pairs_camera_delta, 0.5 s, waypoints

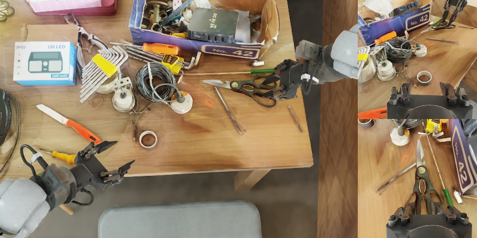R 216 -74 1113, -43 20 88, 16 -95 29, 35. L -129 78 1009, 56 -31 77, 68 70 -21, 62. Camera 1077, 0 -30 -96

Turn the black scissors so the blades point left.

R: position x=+6 y=+6 z=+17 rotation rx=-0.2 ry=+0.2 rz=-0.8 grip=-15 | L: position x=+0 y=+0 z=+0 rotation rx=+0.1 ry=+0.1 rz=+0.0 grip=+1
